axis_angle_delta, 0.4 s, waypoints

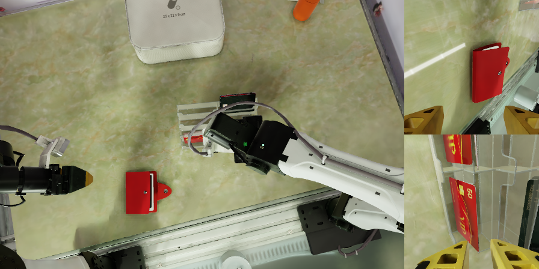R 244 -106 91, 33 -6 -94, 93 -15 34, 17. L 222 293 86, -15 -70 -70, -13 -68 72, 50. Camera 144 17 808, 16 -4 -99, -23 -97 0

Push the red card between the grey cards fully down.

right position: 0.7 -0.1 -2.6; rotation: -0.52 0.75 -0.42 1.4; gripper: 1.8
left position: 0.0 0.0 0.0; gripper: 5.0
